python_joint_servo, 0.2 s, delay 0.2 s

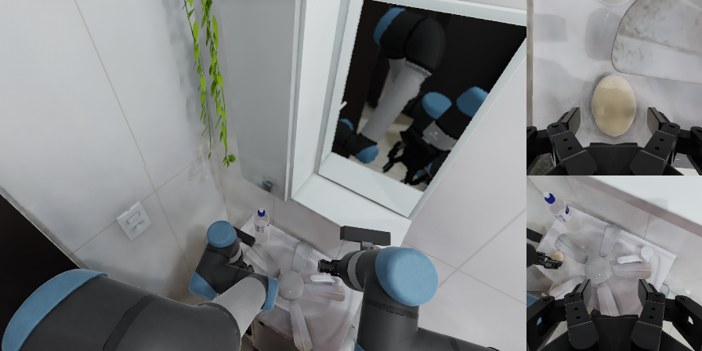R joints -216 -142 137 -110 -79 -8, 307 -230 337, 44 -8 -89, -41 -90 -12, 54. L joints -217 -59 114 -153 -92 13, 533 -21 33, 8 -11 -99, -77 -64 1, 75. Camera 91 36 958, 66 -23 -72, -33 -94 0
right.servo_j([-3.773, -2.479, 2.394, -1.914, -1.371, -0.138])
right.gripper.move(0.054)
left.servo_j([-3.796, -1.027, 1.990, -2.669, -1.609, 0.220])
left.gripper.move(0.075)

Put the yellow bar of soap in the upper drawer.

left.servo_j([-3.797, -0.983, 1.988, -2.712, -1.608, 0.220])
left.gripper.move(0.071)
